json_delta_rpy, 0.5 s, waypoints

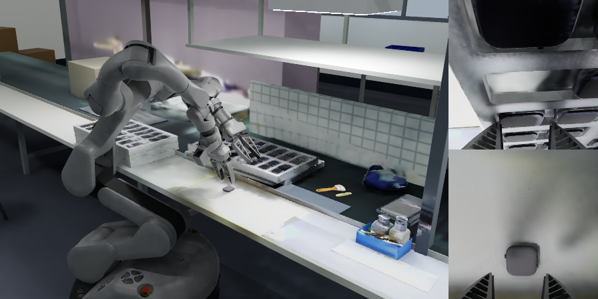R 395 21 57, 17 39 -91, -92 39 0, 46. L 476 113 122, 72 -24 -65, 39 91 9, 44. Camera 974 -1606 810, -32 88 -34, 94 34 0

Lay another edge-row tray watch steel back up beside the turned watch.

{"right": {"position": {"x": -2.2, "y": 0.9, "z": 2.2}, "rotation": {"roll": 0.1, "pitch": 0.2, "yaw": 0.1}, "grip": 0.39}, "left": {"position": {"x": -1.0, "y": 7.1, "z": -3.1}, "rotation": {"roll": -0.2, "pitch": 0.2, "yaw": -0.1}}}
